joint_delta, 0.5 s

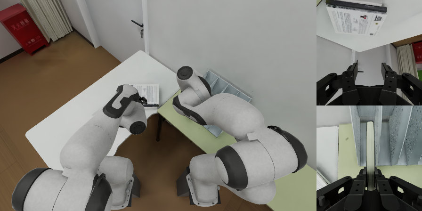R joints 3 -22 10 -153 -25 141 34, 437 -194 287, 28 -27 -92, -73 -68 -2, 11. L joints -4 -36 -12 -167 105 164 10, 407 143 301, 81 14 -56, -17 99 0, 45. Camera -141 27 1154, 50 -2 -86, -3 -100 1

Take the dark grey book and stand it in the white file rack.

R451625464569448559461490 L500501500501500500500501
